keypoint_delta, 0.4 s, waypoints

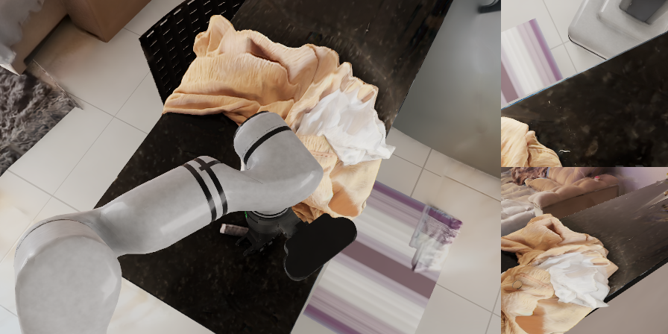R 346 522 171, -34 61 71, 90 0 43, 62. L 21 728 190, 0 100 0, -81 0 -59, 13. Camera 738, 0 91 41, 100 0 0

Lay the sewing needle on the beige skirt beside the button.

L500505500511501508490501492
